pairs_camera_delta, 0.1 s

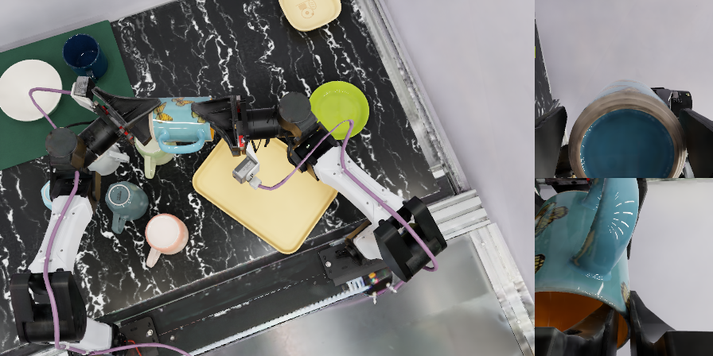R -130 -124 1030, -99 10 -6, 3 -24 -97, 9. L -217 -134 1075, 72 -67 15, -1 -22 -98, 88. Camera 1306, 0 -21 -98

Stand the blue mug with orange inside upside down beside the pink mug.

R: position x=+0 y=+0 z=+2 rotation rx=-0.3 ry=+0.3 rz=+0.5 grip=-9 | L: position x=+5 y=+16 z=-5 rotation rx=+0.5 ry=+1.4 rz=+6.2 grip=+1
